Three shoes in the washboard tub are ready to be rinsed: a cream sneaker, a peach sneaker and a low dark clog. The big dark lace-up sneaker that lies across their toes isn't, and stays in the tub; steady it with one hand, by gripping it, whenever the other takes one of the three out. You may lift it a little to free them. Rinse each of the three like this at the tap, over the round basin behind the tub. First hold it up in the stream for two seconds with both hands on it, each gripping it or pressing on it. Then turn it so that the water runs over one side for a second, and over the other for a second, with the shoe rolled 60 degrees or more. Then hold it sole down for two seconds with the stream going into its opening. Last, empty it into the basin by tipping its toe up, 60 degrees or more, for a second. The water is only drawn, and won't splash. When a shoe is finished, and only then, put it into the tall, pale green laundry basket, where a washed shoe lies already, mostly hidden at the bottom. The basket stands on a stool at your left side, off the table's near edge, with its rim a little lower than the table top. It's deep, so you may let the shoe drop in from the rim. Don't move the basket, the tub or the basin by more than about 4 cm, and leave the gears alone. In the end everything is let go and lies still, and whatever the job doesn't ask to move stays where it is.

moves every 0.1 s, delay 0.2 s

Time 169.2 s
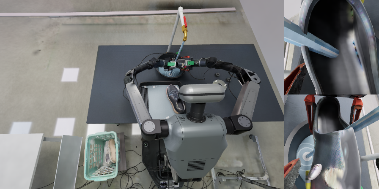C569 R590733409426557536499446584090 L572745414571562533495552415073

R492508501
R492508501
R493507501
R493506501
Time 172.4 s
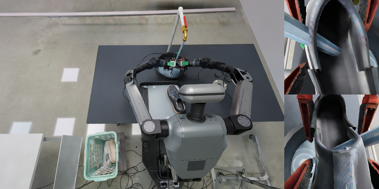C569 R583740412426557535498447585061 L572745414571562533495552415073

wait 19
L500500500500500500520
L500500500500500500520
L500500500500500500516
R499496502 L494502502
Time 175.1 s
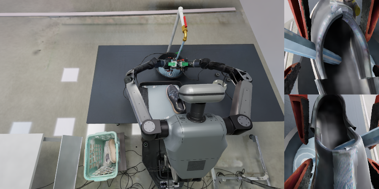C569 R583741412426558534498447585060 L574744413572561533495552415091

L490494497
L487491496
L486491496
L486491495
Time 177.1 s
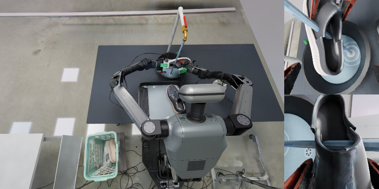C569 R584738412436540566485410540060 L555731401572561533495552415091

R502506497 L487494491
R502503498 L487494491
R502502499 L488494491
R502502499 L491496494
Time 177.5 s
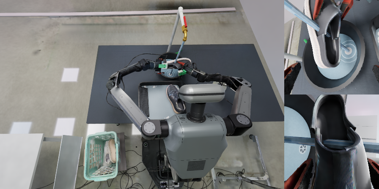C569 R585739411438535570482407531060 L551728398572561533495552415091

R501502500 L492497495
L492497494
L493497493
L493497494
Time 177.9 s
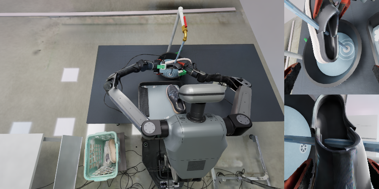C569 R585740410438535570482407531060 L548726395572561533495552415091

L493497494
L493497494
L494498495
L495498496
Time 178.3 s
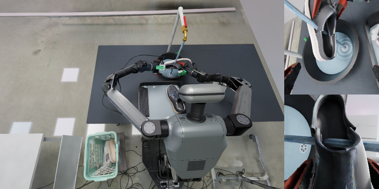C569 R585740410438535570482407531060 L545725393572561533495552415091

L495498495
L495498495
L496499496
L496499497
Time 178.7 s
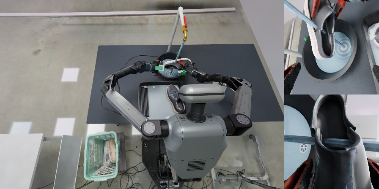C569 R585740410438535570482407531060 L544724391572561533495552415091

L497499497
L498499497
L498499497
L498499497
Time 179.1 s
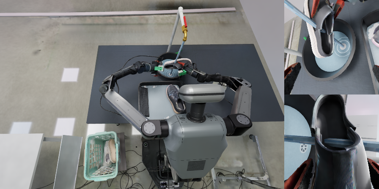C569 R585740410438535570482407531060 L543724390572561533495552415091

L497499497
L498499497
L498500498
L498500498
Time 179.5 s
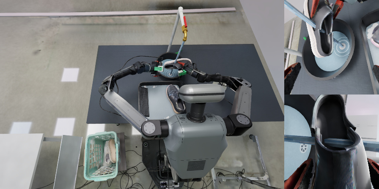C569 R585740410438535570482407531060 L542724389572561533495552415091

L498499497
L498499497
L498499497
L498500497
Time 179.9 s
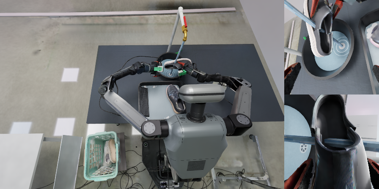C569 R585740410438535570482407531060 L541723389572561533495552415091

L498500497
L498499498
L499500499
L499500499
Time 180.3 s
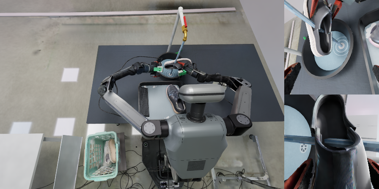C569 R585740410438535570482407531060 L541723388572561533495552415091

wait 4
R500500500493502504490
R500500500486503507490
R500497501484504509490
R500494502484504509490
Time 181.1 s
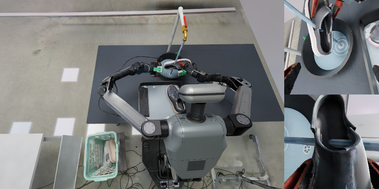C569 R585741409438539568485409538060 L541723388572561533495552415091

R500495502484503509490
R500494502484504509490
R500495502484504509490
R499495502484504509490
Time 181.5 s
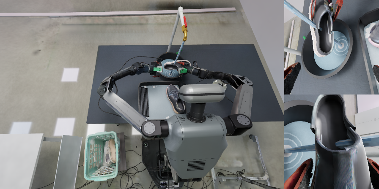C569 R585741409437547561498420560060 L541723388572561533495552415091

R500495502484504509490
R500494502484504509490
R498494502484504510490
R498494502484504509490
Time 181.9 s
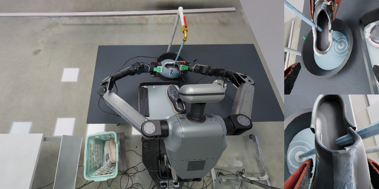C569 R586742409435554552511438578060 L541723388572561533495552415091

R497495501484503509490
R497494501484503510490
R497494501484504510490
R497494502484504510490
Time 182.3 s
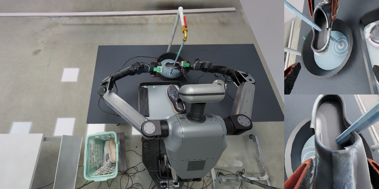C569 R586742409431558543521460589060 L541723388572561533495552415091

R497494502484504510490
R497494502483505510490
R497495501483505509490
R497495501484504509490
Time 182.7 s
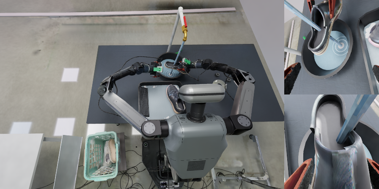C569 R587742409426559532530485594060 L541723388572561533495552415091

R497495501484504510490
R497495502483504510490
R498497501482504509490
R497498501482505509490
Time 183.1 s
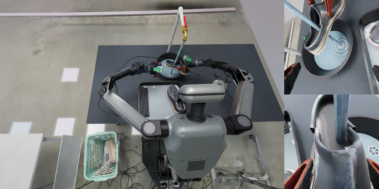C569 R586741409421556523535512593060 L540723388572561533495552415091

R496498500483505510490
R497499499482504510490
R497500499482504509490
R497499500482505509490
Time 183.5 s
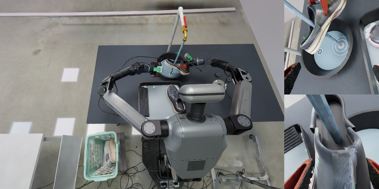C569 R587740409415551515538538585060 L540723388572561533495552415091

R496498499482504510490
R497499499482504510490
R497500499482504510490
R497499499481504510490
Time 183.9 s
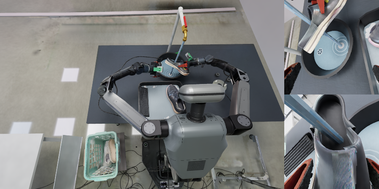C569 R587740409411544508536561570060 L540723388572561533495552415091

R497499499481504509490
R496499499481504509490
R496498499481504510490
R496498499481504510490
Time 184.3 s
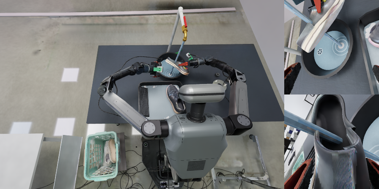C569 R587740409406535504532580551060 L540723388572561533495552415091

R497499498482504510490
R497499498482504510490
R497499498488502507490
R497499499495501503490
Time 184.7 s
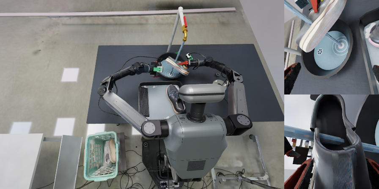C569 R587740409403525503524593528060 L540723388572561533495552415091

R497497499498500502490
R498496500
R498496500
R497496499
R498497499
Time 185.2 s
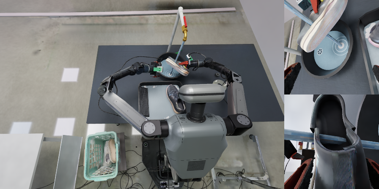C569 R587741409402522502522595522060 L540723388572561533495552415091

R499498500
hold
hold
hold
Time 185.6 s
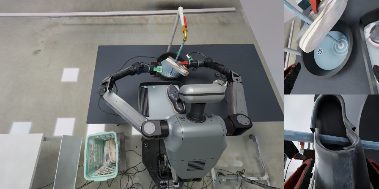C569 R586740409402521502521595521060 L540723388572561533495552415091

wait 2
R500499500502499499490
R500499498510496495490
R500498496520491490490
R501495497529487487490
R503494499535484485490
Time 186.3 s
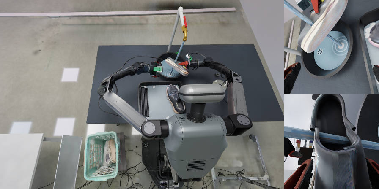C569 R586741408403525500524592530060 L540723388572561533495552415091

R506493503538483483490
R510491507539482482490
R514489512539482482490
R515488516537483483490
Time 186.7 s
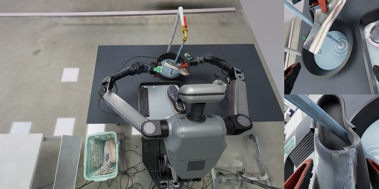C569 R587741407412547496528559576060 L540723388572561533495552415091

R514487516531485485490
R512487514524489488490
R508490511515493493490
R505495506507497497490
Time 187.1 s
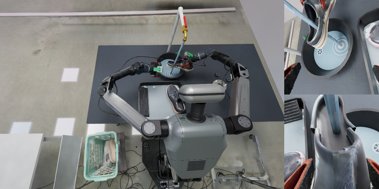C569 R592737412425566503514512598060 L540723388572561533495552415091

R503498503
R502499503
R502499503
R502499503
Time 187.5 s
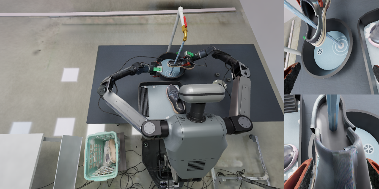C569 R593736413428569505509503600060 L540723388572561533495552415091

R502499503
R502499502
R501499502
hold
hold
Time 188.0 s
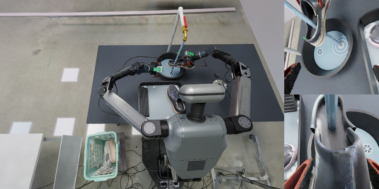C569 R593736414428569506510502600060 L540723388572561533495552415091

hold
hold
hold
hold
hold
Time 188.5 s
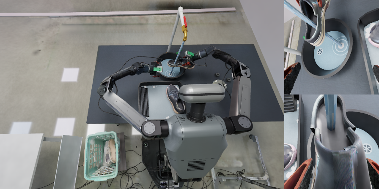C569 R593736414428569506510502600060 L540723388572561533495552415091

hold
hold
hold
hold
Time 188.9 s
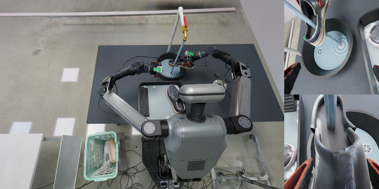C569 R593736414428569506510502600060 L540723388572561533495552415091

hold
hold
hold
hold
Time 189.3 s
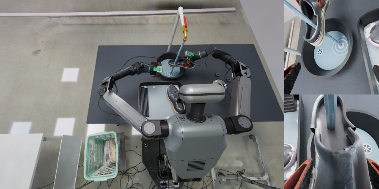C569 R593736414428569506510502600060 L540723388572561533495552415091

hold
hold
hold
hold
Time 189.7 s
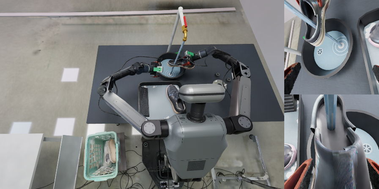C569 R593736414428569506510502600060 L540723388572561533495552415091

hold
hold
hold
hold
